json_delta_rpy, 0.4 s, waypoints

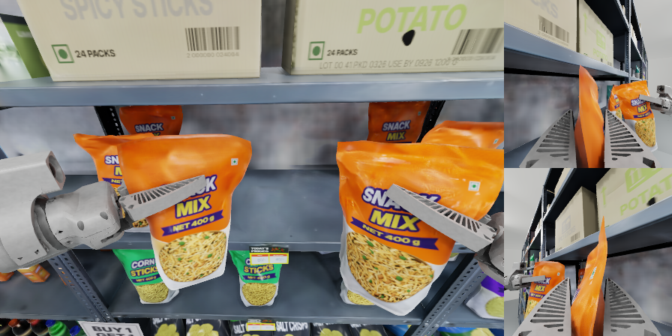R 313 -205 238, 63 73 26, 77 -64 -7, 59. L 352 130 240, 53 -85 7, -85 -53 0, 54. Base. Camera 57 24 420, 87 0 -50, -1 -100 -2

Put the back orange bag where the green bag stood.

{"right": {"position": {"x": 120.6, "y": 74.2, "z": -2.9}, "rotation": {"roll": 0.9, "pitch": 0.7, "yaw": -3.7}, "grip": 0.45}, "left": {"position": {"x": 0.1, "y": 0.1, "z": 0.1}, "grip": 0.39}, "base": {"forward": 0.0, "left": 0.1, "turn_left": 0.0}}
